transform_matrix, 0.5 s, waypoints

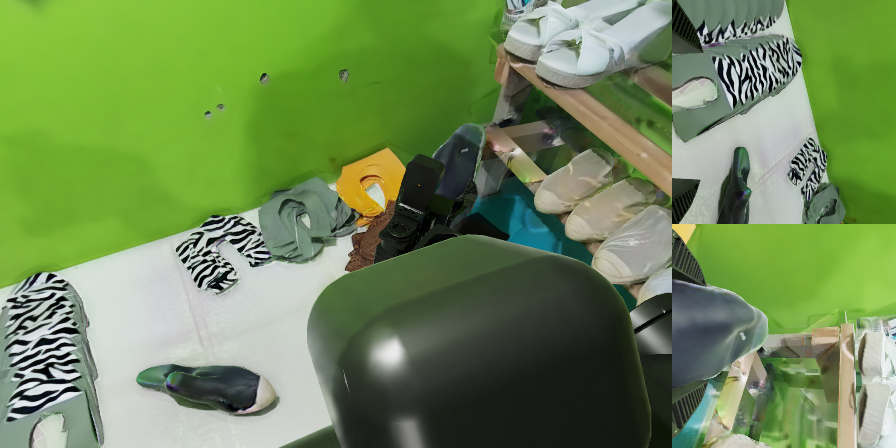R 479 -321 187, 60 -78 -18, -79 -61 0, 74. L 264 428 225, 74 -34 -58, -41 -91 2, 94. Camera -21 105 805, 59 -25 -77, -39 -92 0
right matrix: 0.107 -0.789 0.605 0.479 -0.141 -0.614 -0.777 -0.321 0.984 -0.002 -0.177 0.187; gripper: 0.074
left matrix: 0.537 -0.405 0.740 0.264 -0.222 -0.914 -0.339 0.428 0.814 0.018 -0.581 0.225; gripper: 0.094

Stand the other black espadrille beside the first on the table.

right matrix: 0.175 -0.299 0.938 0.444 -0.055 -0.954 -0.294 -0.189 0.983 0.000 -0.184 0.170; gripper: 0.033
